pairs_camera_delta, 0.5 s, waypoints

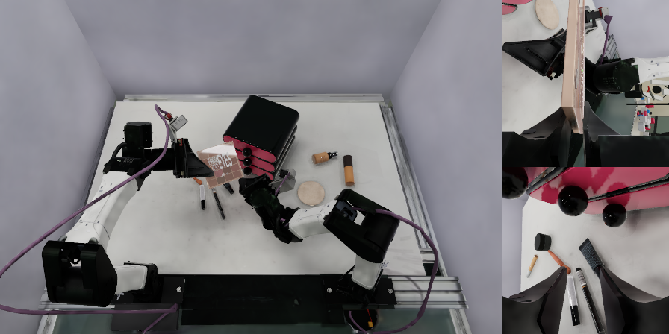R -14 52 990, -24 -64 73, 57 51 64, 31. L -114 10 824, 93 -5 37, 37 -5 -93, 12. Camera 965, 0 -51 -86

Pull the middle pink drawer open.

R: position x=-1 y=-27 z=-10 rotation rx=+8.0 ry=-10.2 rz=+23.7 grip=+1 | L: position x=-2 y=-10 z=-7 rotation rx=+0.5 ry=+0.8 rz=-0.6 grip=-12
